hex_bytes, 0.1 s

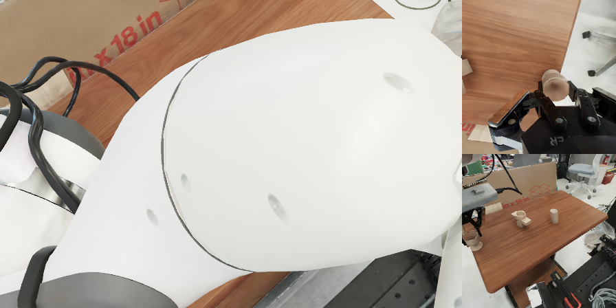R -227 778 224, 0 100 0, -59 0 -81, 47. Camera 826, 0 91 41, 100 0 0

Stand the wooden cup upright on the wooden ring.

8027FE7D0800800800EC3
